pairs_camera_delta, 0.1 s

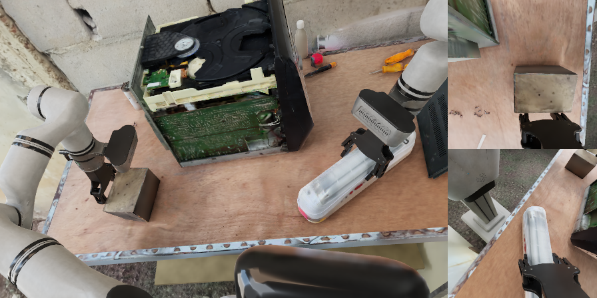R 288 29 672, -11 63 77, -55 -68 48, 63. L -296 102 810, -2 55 84, -14 83 -54, 56. Camera 689, -24 -56 -79

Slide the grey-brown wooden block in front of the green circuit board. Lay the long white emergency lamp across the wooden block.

R: position x=-2 y=-4 z=-7 rotation rx=+0.0 ry=+0.0 rz=+0.1 grip=-39 | L: position x=+25 y=-2 z=-6 rotation rx=+0.2 ry=+2.6 rz=+1.0
